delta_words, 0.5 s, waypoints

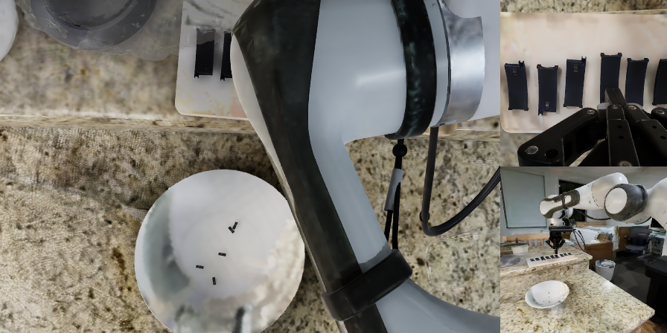R 98 643 201, 0 100 -1, -100 0 7, 2. Camera 803, -1 99 12, 100 1 0

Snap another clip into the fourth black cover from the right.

R right 1 down 2 near 2 tipaway 0 close 1
